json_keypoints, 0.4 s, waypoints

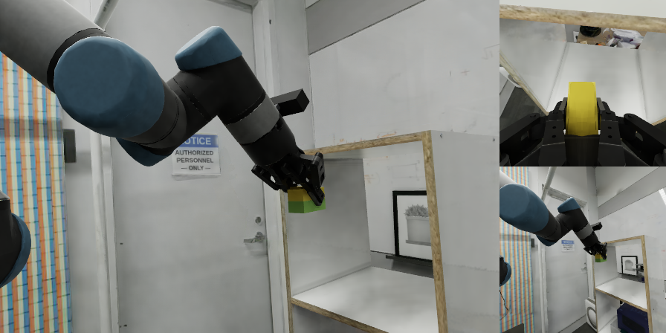R 547 -79 217, 70 12 -71, 16 -99 0, 30. Camera 151 -467 252, 59 81 4, 81 -58 -7
{"arm": {"points": [463.0, -92.5, 301.9, 542.5, -54.1, 216.8, 550.6, -103.2, 216.8]}}

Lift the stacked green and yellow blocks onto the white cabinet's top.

{"arm": {"points": [468.0, -92.3, 434.4, 550.1, -68.5, 349.6, 553.4, -88.2, 349.6]}}
